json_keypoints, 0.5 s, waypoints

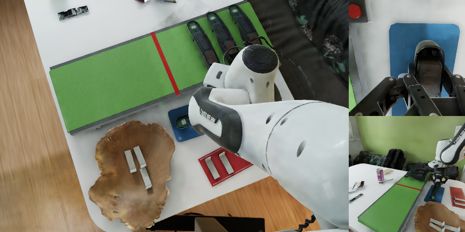R 535 19 48, 0 0 -100, -93 -36 0, 40. Camera 298 178 854, 24 0 -97, 5 -100 1
{"arm": {"points": [534.9, 19.4, 167.9, 562.9, 29.6, 47.8, 506.9, 8.1, 48.0]}}

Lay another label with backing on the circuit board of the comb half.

{"arm": {"points": [531.0, 19.8, 179.0, 567.6, 33.3, 58.9, 494.4, 5.3, 59.0]}}
